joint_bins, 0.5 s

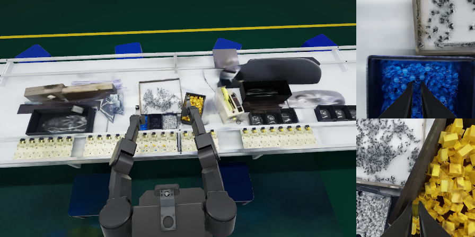R joints -52 3 22 -35 -29 1 51, 684 -129 104, 52 24 -82, 15 -97 -19, 9. L joints 52 -10 -38 32 37 11 -55, 650 217 44, 38 2 -93, 0 -100 -2, 12. Camera 37 -40 1329, 43 -2 -90, -6 -100 0

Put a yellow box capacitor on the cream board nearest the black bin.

133 130 132 107 134 118 140 0 128 127 128 128 128 127 129 27
